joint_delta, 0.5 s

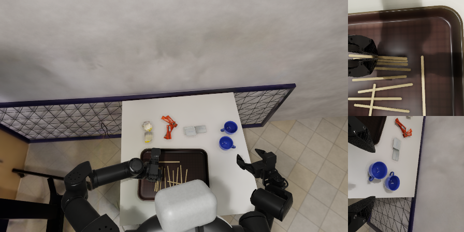R joints 18 -7 -29 -152 19 71 60, 377 -351 245, 79 19 -59, 24 -97 1, 92. L joints -60 46 -96 -108 137 24 68, 293 130 25, 0 1 -100, -13 -99 -1, 5. Camera 73 20 1316, 44 -1 -90, -4 -100 -1

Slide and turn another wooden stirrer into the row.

L506500499508494496493495
